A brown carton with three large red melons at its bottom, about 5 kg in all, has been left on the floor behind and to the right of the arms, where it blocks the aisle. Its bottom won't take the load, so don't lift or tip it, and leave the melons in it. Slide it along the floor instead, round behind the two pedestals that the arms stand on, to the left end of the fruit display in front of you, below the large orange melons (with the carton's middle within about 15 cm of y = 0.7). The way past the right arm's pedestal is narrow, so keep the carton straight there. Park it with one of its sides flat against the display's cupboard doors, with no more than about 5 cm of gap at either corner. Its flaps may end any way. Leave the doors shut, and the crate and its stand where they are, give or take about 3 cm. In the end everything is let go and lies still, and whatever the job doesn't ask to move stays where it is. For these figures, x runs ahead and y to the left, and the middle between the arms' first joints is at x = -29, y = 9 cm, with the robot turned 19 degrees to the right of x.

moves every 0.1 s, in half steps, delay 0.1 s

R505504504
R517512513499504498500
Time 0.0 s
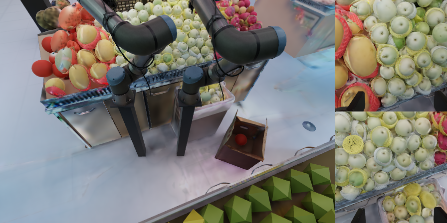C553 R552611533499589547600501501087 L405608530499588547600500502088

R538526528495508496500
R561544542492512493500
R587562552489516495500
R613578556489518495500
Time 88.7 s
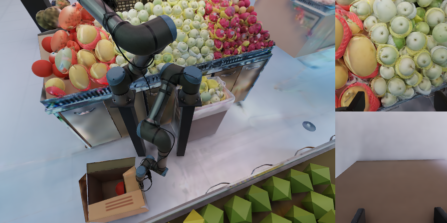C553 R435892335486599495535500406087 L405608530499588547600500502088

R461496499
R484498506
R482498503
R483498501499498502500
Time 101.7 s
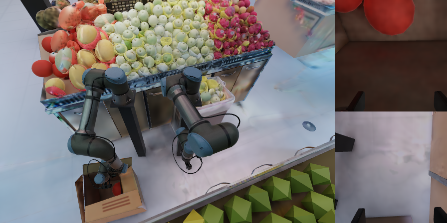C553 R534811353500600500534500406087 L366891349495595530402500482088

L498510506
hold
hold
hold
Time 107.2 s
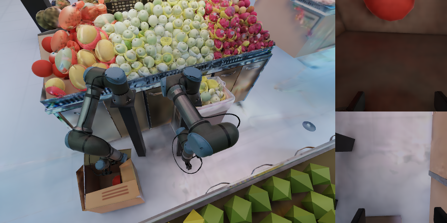C553 R534811353500600500534500406087 L359892377493595531402500479088

L499500516
L500500515
L501500511
L501500511
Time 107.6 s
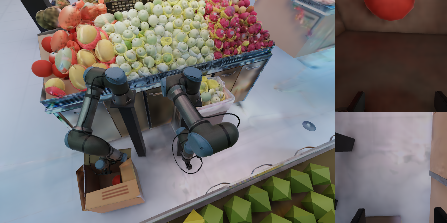C553 R534811353500600500534500406087 L358892378493595531402500479088

L500500500500500500500
hold
L501500498
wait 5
L501468490494506498500
L504436478490512497500
L507396481480510496500
L512380489476504497500
L511370513472500496500
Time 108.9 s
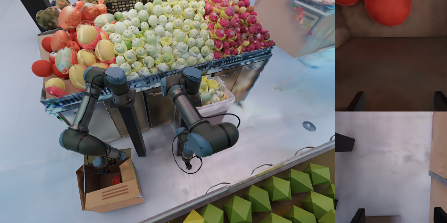C553 R534811353500600500534500406087 L360880376496597524401500484088

L509370519472500496500
L508372536472500496500
L511372541472500496500
L501392563474500495500
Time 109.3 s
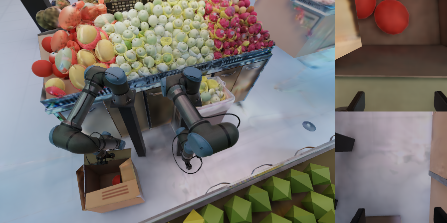C553 R534811353500600500534500406087 L362857380499600507401500484088

L492412577476500495500
L487458567484500497500
L493488546490500499500
L496514530
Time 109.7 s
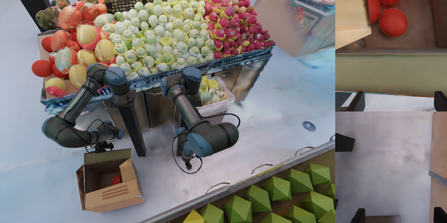C553 R534811353500600500534500406087 L361843391501600494401500484088

L496514530494500498500
L494514529
L496514530494500500500
L496510522
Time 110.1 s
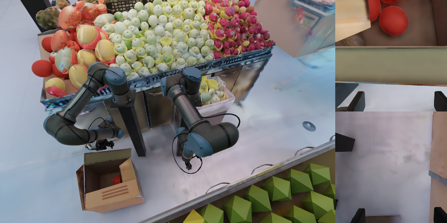C553 R534811353500600500534500406087 L360846397502600491401500484088

L499516512496500499500
L499524502
L501534502496500499500
L501534502
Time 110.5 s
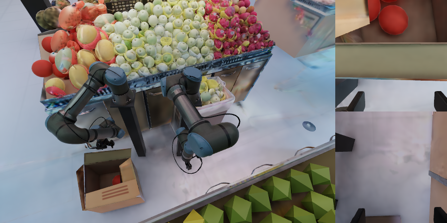C553 R534811353500600500534500406087 L360849399502599489401500484088

L499532502496500501500
L500532500
L499530502496500499500
L503520490
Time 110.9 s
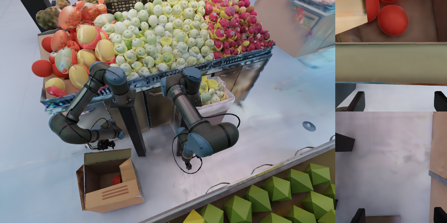C553 R534811353500600500534500406087 L360855400502599487401500484088

L504510478
L507504469
L505504468
L503502468
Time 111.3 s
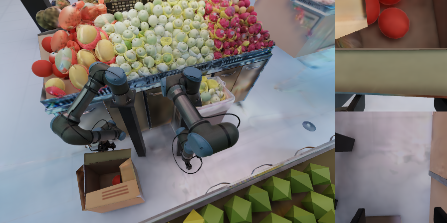C553 R534811353500600500534500406087 L361857396502599486401500484088

L502498465
L502494465
L504492466
L504490466
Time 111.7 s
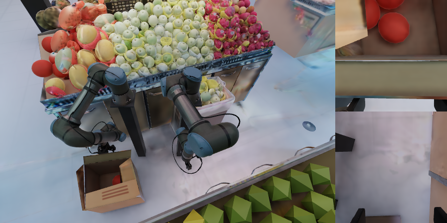C553 R534811353500600500534500406087 L361857390502599486401500484088

L504490466
L503490470
L504494470
L505498468
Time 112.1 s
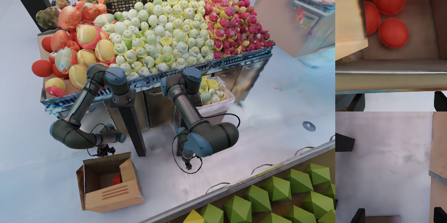C553 R534811353500600500534500406087 L362856385502599486401500484088

L504500466
L502500463
L502500463
L504500464
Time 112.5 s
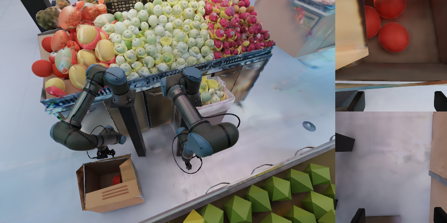C553 R534811353500600500534500406087 L363856379502599486401500484088

L506496466
L508490467
L509488467
L509486469502500501500
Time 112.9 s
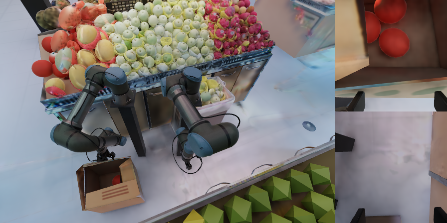C553 R534811353500600500534500406087 L365855373502599486401500484088

L511488470
L509486469
L510488472
L507490477502500501500
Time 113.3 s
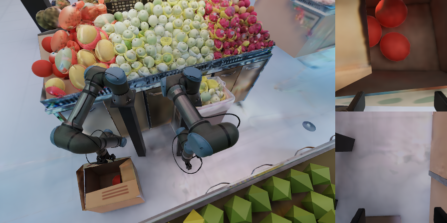C553 R534811353500600500534500406087 L366853368502599487401500484088

L508492479
L506494481
L507494481
L505496483
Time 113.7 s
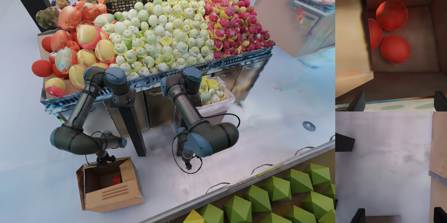C553 R534811353500600500534500406087 L368852365502599488401500484088

L505496483502500501500
L503496482
L503496482
L503496484
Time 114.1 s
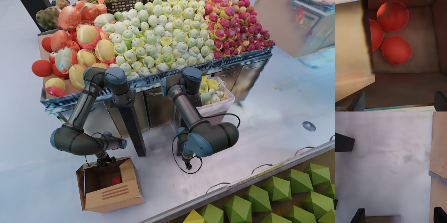C553 R534811353500600500534500406087 L369852362502599489401500484088

L502496486
L501496488
L501496488
L503498490
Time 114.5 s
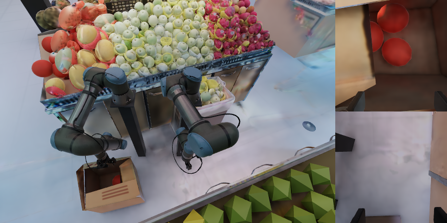C553 R534811353500600500534500406087 L370851360502599489401500484088

L501498490
L500498492
L500498492
L501496490500498500500
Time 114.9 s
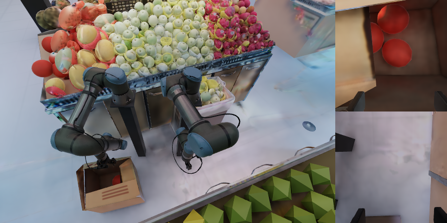C553 R534811353500600500534500406087 L370851359502599489401500484088

L501498490
L500496492
L502498492
L502498492
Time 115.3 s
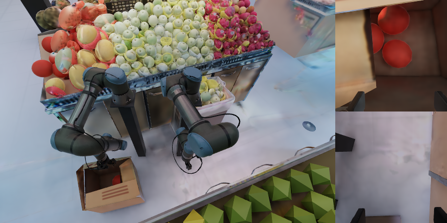C553 R534811353500600500534500406087 L370851358502599489401500483088

L502498492
L500498492
L500496492
L500496492
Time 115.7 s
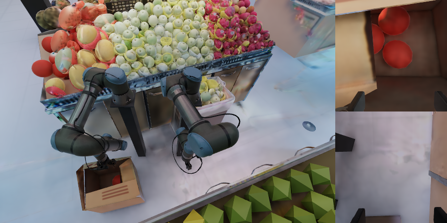C553 R534811353500600500534500406087 L371851357502599489401500483088

L500498494
hold
hold
hold
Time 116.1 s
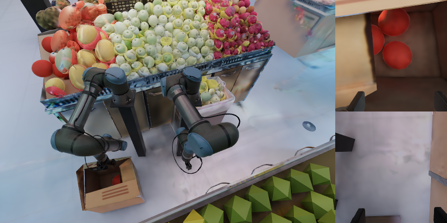C553 R534811353500600500534500406087 L371851357502599489401500483088

hold
L505498489502500501500
L509498477
L511498468504500501500
L510498465
L512498466
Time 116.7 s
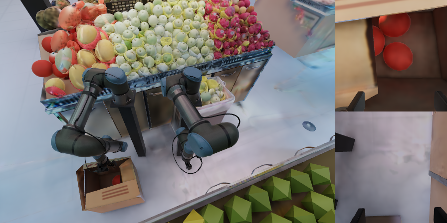C553 R534811353500600500534500406087 L372851353502600491401500483088

L512498466501500502500
L511500468
L511500468
L511502468502498501500
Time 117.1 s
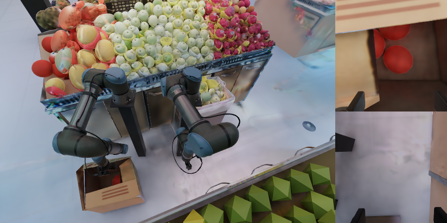C553 R534811353500600500534500406087 L374851348501600492401499483088

L512504466
L510504465
L511504468
L511504468
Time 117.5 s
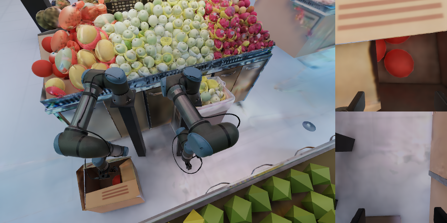C553 R534811353500600500534500406087 L376851342501600493402499482088

L511504468502500501500
L509504467
L511506468
L511508468
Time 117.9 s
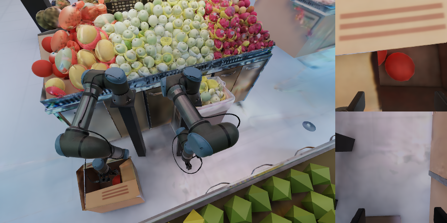C553 R534811353500600500534500406087 L378852337500600494402499482088

L511508468502500501500
L511508470
L511508470
L512508466500498500500
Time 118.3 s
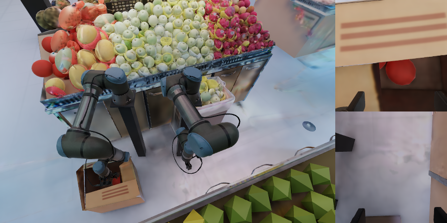C553 R534811353500600500534500406087 L380854331500600495402499482088

L508504479
L508506479
L508508479502500499500
L511512470
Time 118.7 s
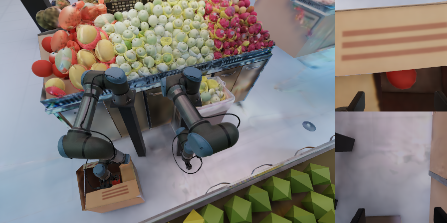C553 R534811353500600500534500406087 L382854328500600495402499481088

L512512474
L512512472502500501500
L514512475
L512514472
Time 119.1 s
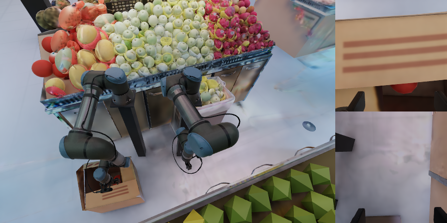C553 R534811353500600500534500406087 L384856321501600497402500481088

L509510482
L507510481502498501500
L509512482
L510514474
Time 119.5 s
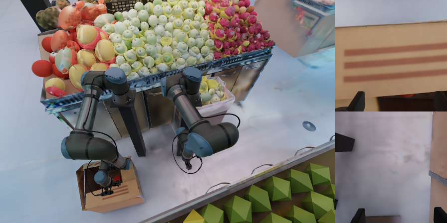C553 R534811353500600500534500406087 L386858317500600497402500481088

L512516474
L512514474502500501500
L512516474
L512514474
